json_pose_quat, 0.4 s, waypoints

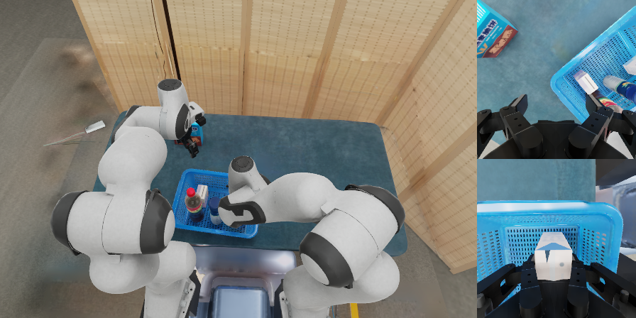R 288 17 122, 0 0 -100, -100 7 0, 37. L 448 243 272, 1 -2 -100, -69 -73 1, 85. Camera -191 -4 1203, 55 4 -84, 9 -100 2
{"right": {"position": [0.288, 0.017, 0.122], "rotation": [0.000, -0.683, 0.730, 0.000], "gripper": 0.037}, "left": {"position": [0.448, 0.243, 0.272], "rotation": [0.006, 0.929, -0.370, 0.005], "gripper": 0.085}}

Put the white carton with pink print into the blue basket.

{"right": {"position": [0.287, 0.023, 0.089], "rotation": [-0.002, -0.689, 0.725, 0.002], "gripper": 0.000}, "left": {"position": [0.534, 0.270, 0.246], "rotation": [0.001, 0.872, -0.489, -0.002]}}
